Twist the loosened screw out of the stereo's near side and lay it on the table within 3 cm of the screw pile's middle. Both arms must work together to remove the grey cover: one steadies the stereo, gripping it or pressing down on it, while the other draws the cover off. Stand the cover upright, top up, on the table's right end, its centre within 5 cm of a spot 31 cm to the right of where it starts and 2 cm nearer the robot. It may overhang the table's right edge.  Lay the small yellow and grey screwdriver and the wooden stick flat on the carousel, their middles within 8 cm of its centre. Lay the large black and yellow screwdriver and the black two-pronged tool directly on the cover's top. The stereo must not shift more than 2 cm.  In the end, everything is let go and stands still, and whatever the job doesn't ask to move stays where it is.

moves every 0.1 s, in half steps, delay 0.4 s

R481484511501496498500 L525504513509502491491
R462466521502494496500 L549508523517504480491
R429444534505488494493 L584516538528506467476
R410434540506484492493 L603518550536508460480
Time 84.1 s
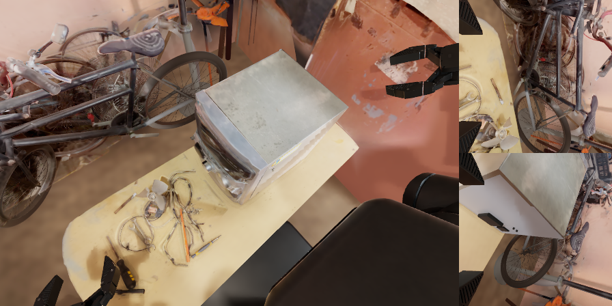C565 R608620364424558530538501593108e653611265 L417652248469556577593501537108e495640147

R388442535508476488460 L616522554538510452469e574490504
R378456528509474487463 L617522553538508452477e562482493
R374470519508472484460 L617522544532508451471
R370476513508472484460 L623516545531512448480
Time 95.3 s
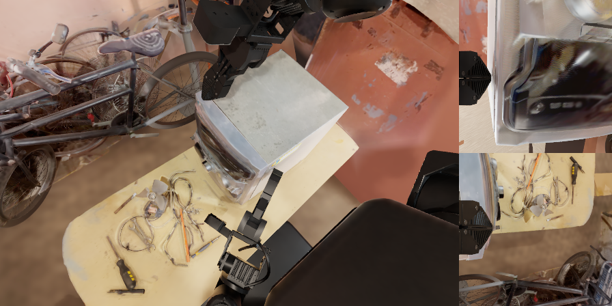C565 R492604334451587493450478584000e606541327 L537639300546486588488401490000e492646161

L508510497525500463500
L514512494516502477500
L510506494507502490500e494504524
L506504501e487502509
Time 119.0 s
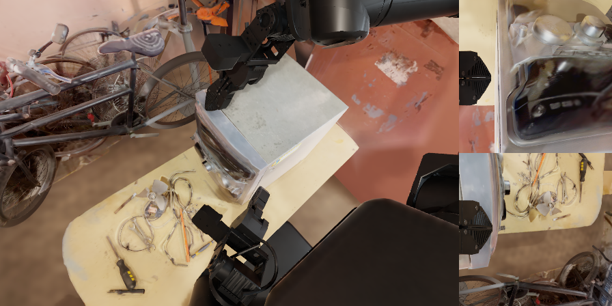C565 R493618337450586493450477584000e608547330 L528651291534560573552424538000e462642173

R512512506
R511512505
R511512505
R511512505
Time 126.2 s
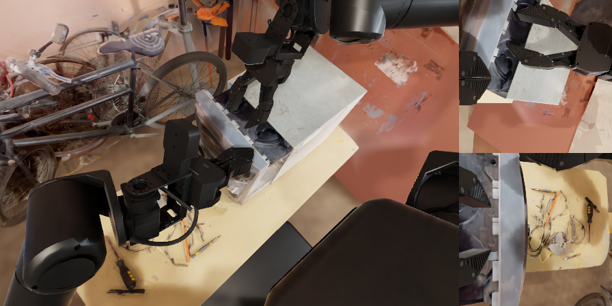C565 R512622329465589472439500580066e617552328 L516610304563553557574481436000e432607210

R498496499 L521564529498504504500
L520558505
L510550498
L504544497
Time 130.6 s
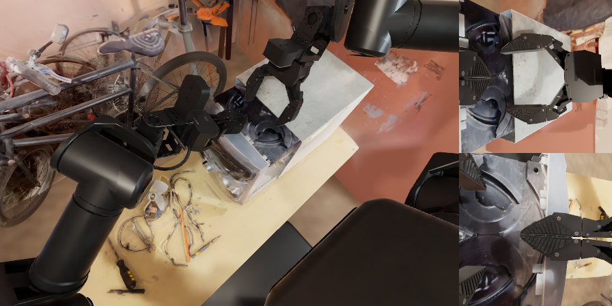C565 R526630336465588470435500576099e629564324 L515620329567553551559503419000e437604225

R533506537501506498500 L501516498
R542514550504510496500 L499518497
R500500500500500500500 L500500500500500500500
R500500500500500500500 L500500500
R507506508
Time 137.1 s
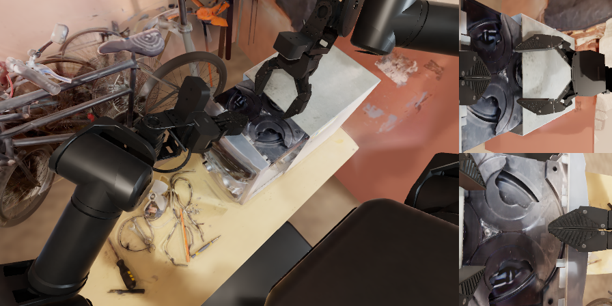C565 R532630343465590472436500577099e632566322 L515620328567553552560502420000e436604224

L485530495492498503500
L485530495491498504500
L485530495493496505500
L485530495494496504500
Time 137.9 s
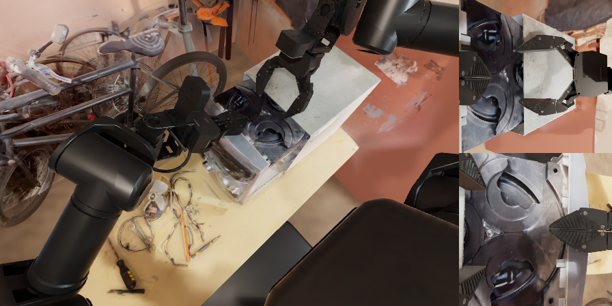C565 R533630343465589472436499577099e633567322 L515620328567554551560502420000e436604224

L485530495494498504500
L485530495494498504500
L485530495492496503500
R497504501504502493500 L485530495492496503500
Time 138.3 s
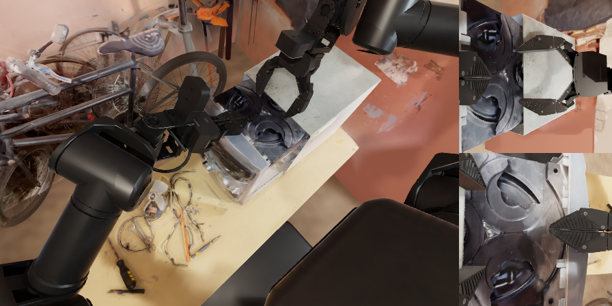C565 R533630343465589472436499577099e633567322 L515620328567554551560502420000e436604224

R493506501509504487500 L485530495494498504500
R491508500513504484500 L485530495494498504500
R491506500513504484500 L485530495492496503500
R495506502513502484500 L485530495492496503500
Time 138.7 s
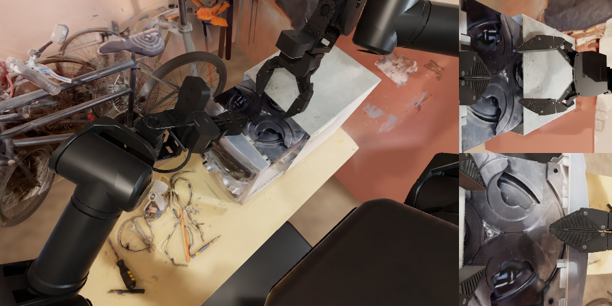C565 R533630343466590472436500577099e632566322 L515620328567554551560502420000e436604224

R499508502512498486500 L485530495494498504500
R503504504506498492500 L485530495494498504500
R504500504 L485530495492496503500
R508500506 L485530495492496503500
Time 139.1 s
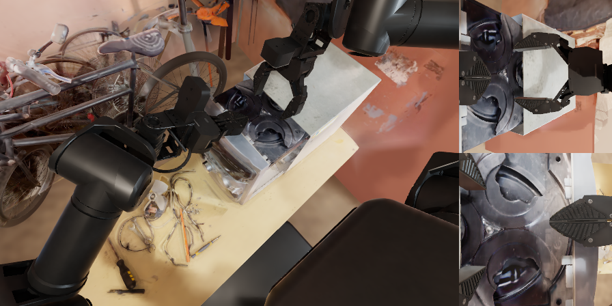C565 R532632344475595480440501580099e627562325 L515620328567554551560502420000e436604224

R508500511 L485530495494498504500
R512500513 L485530495494498504500
R512500515 L485530495492496503500
R509502513 L485530495492496503500
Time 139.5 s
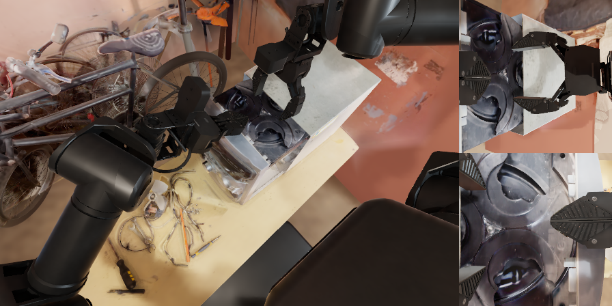C565 R532632344480597484438501579099e625559326 L515620328567554551560502420000e436604224

R508502511 L485530495492498503500
R506502510 L485530495494498504500
R506502510 L485530495494496504500
R504502509 L485530495494496504500
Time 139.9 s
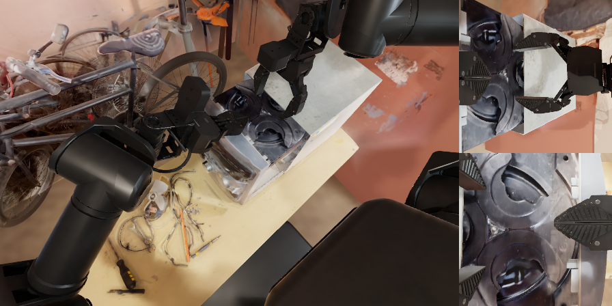C565 R533632345480597483438501578099e626560325 L515620328567554551560502420000e436604224

R504502509 L485530495492498503500
R504502509 L485530495492498503500
R504502509 L485530495494496504500
R504502509 L485530495493496505500
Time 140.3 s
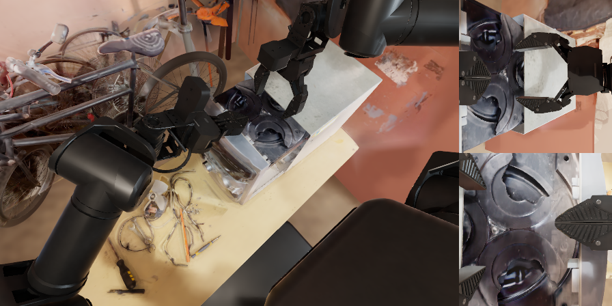C565 R534632345480596483438501578099e626560325 L515620328567553551560502420000e436604224

R504502509 L485530495494498504500
R504502509 L485530495492498503500
R504502509 L485530495492496503500
R504502509 L485530495492496503500
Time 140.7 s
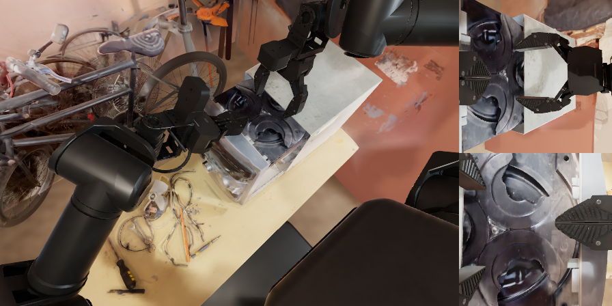C565 R534632345480596483438501578099e626560325 L515620328567553551560502420000e436604224

R504502509 L485530495494498504500
R508502511 L485530495494498504500
R511502514 L485530495494496504500
R512502515 L485530495492496503500
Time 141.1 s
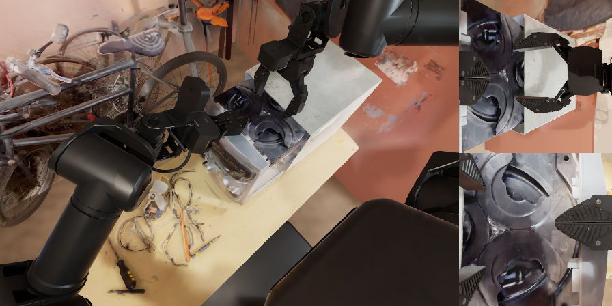C565 R534632345480596483438501578099e626560325 L515620328567553551560502420000e436604224

R512502515 L485530495492496503500
R511502514 L485530495492498503500
R511502514 L485530495493498505500
R511502514 L485530495493496505500
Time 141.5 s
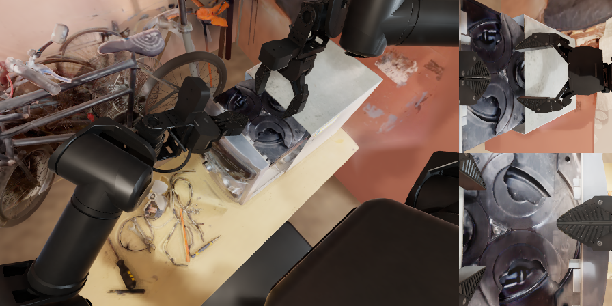C565 R534632345480596483438501578099e626560325 L515620328567553552560502420000e436604224

R512502515 L485530495494496504500
R512502515 L485530495492498503500
R511504514 L485530495492498503500
R512504515 L485530495494496504500
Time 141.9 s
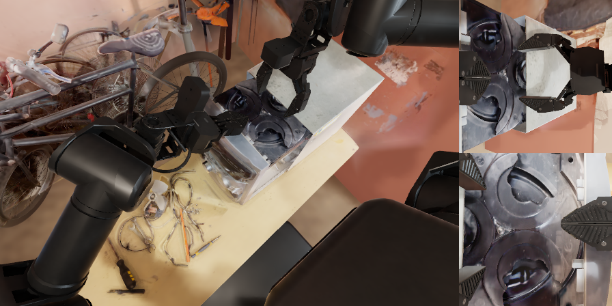C565 R535631346480596483438501578099e627561325 L515620328567553551560502420000e436604224

R513504518 L485530495494496504500
R500500500500500500500 L485530495492498503500
R500500500 L485530495492498503500
L485530495494496504500
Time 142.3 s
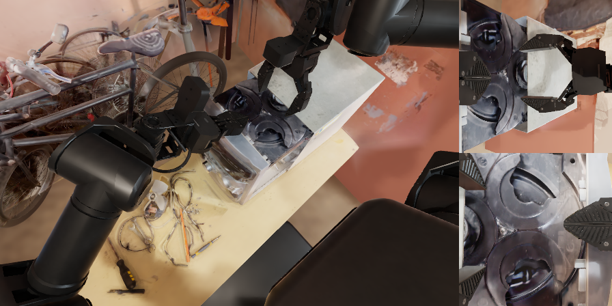C565 R536631347480596483438501578099e628562324 L515620328567553551560502420000e436604224

L485530495494496504500
L485530495492498503500
L485530495492498503500
L485530495493496505500
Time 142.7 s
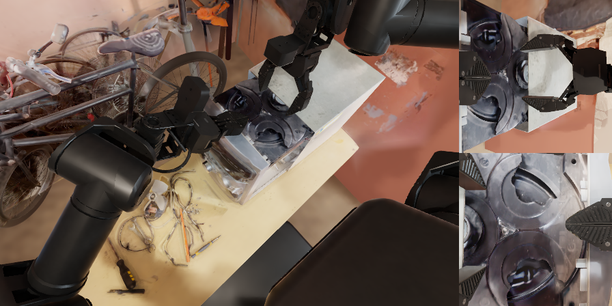C565 R537631347480596483437501578099e628562324 L515620328567553551560502420000e436604224

L485530495493496505500
L487530495494498504500
L487530495492498503500
L485530495492498503500
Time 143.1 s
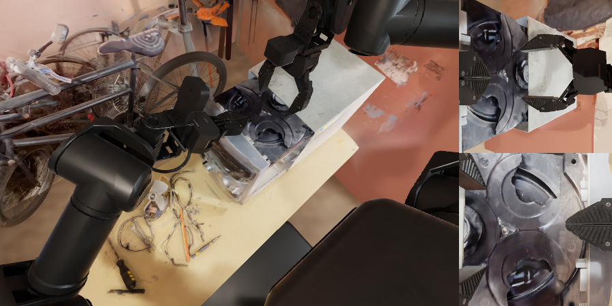C565 R537631347480596483437501578099e628562324 L515620328567553551560502420000e436604224

L485530495494496504500
L485530495494496504500
L485530495492496503500
L485530495492498503500
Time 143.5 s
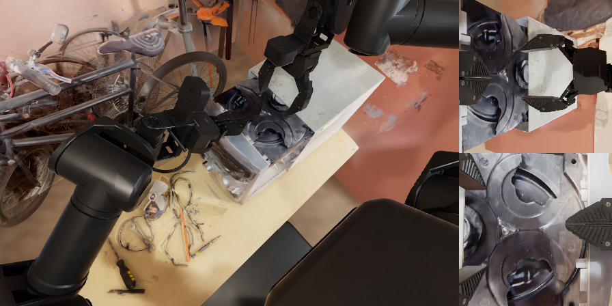C565 R537631347480596483437501578099e628562324 L515620328567553551560502420000e436604224

L485530495492498503500
L485530495494496504500
L487530495494496504500
L487530495494498504500
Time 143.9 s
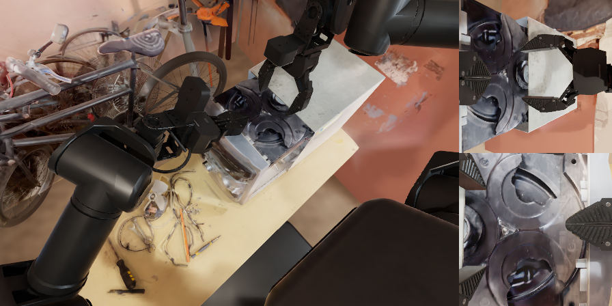C565 R537631347480596483437501578099e628562324 L515620328567553551560502420000e436604224

L485530495492498503500
L485532495492496503500
L485532495493496505500
L485530495493498505500
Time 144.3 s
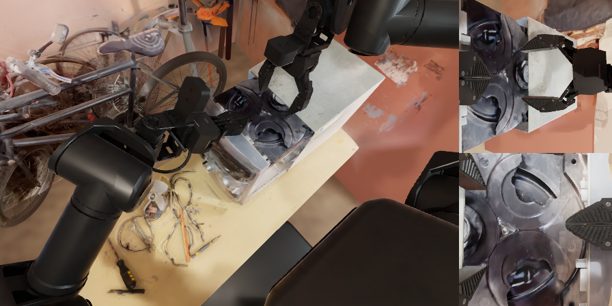C565 R537631347480596483437501578099e628562324 L515620328567553552560502420000e436604224

L485530495492498503500
L485530495492496503500
L485530495494496504500
L485530495494498504500
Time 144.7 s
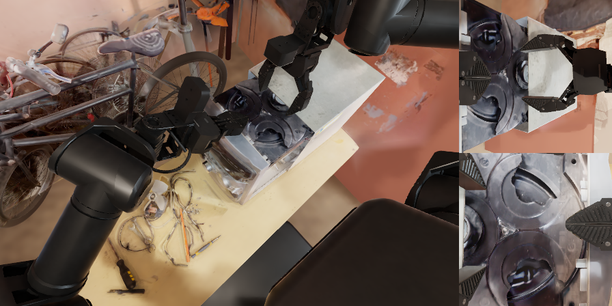C565 R537631347480596483437501578099e628562324 L515620328567553552560502420000e436604224

L485530495492498503500
L485530495492496503500
L485530495494496504500
L485530495494498504500
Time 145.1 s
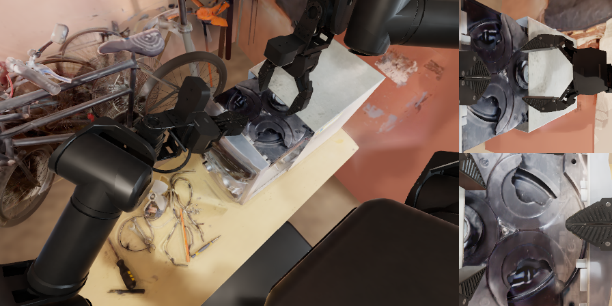C565 R537631347480596483437501578099e628562324 L515620328567554551560502420000e436604224

L487530495492498503500
L485530495492496503500
L485530495494496504500
L485530495494498504500
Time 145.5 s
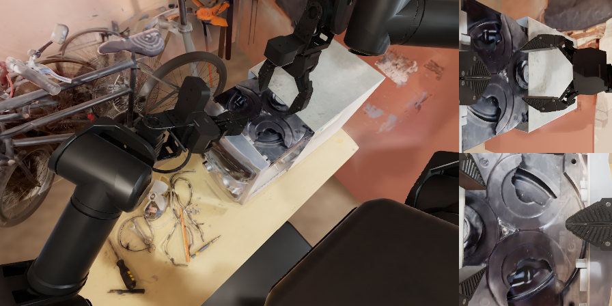C565 R537631347480596483437501578099e628562324 L515620328567553551560502420000e436604224

L485530495494498504500
L485530495492496503500
R499502502504502497500 L485534495492496503500
R496506503504504496500 L485536495494496504500
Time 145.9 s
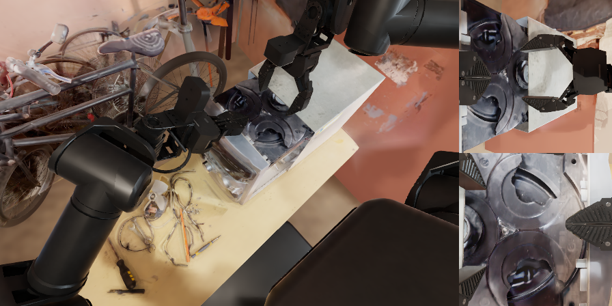C565 R537631347480596483437501578099e628562324 L515620328567553551560502420000e436604224

R496508503504504496500 L485536495494498504500
R499508502504504496500 L485536495491498504500
R502506501 L485536495491496504500
L485536495491496504500
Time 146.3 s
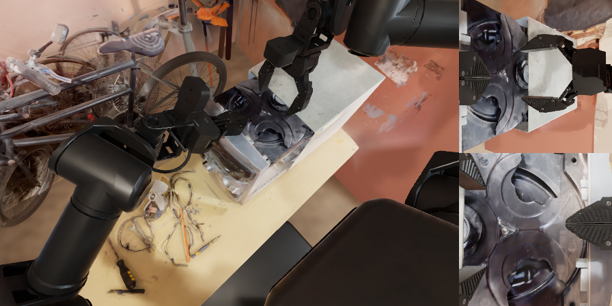C565 R536631347480597484438500579100e628562324 L515620328567553552560502420000e436604224

L485536495491496504500
L485536495491496504500
L485536495491496504500
L485536495491496504500
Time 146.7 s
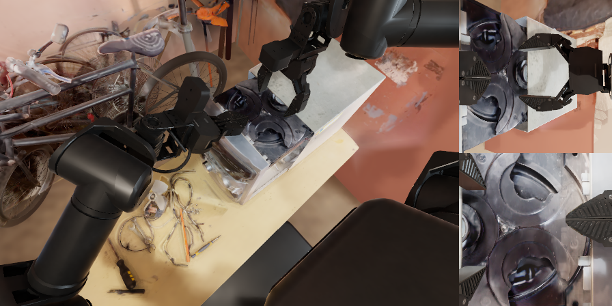C565 R536632348482597487440499580100e627560325 L515620328567553551560502420000e436604224

L485536495491498504500
L485536495493498505500
L485536495494496504500
L485536495494496504500
L485536495492496503500
L485536495491496504500
R504502504 L485536495491496504500
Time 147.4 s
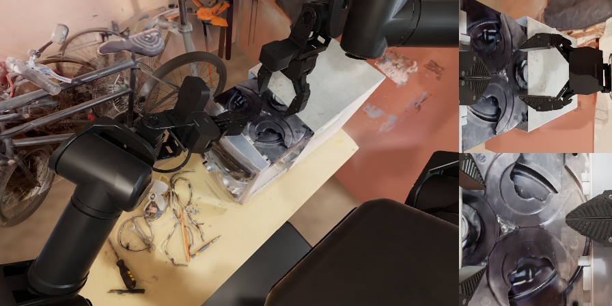C565 R536632348482597487440499580100e627560325 L515620328567553551560502420000e436604224

R510502507 L485536495491496504500
R512502511 L485536495491498504500
R515502514 L485536495491498504500
R519504516 L485534495491496504500
R519504516 L485534495491496504500
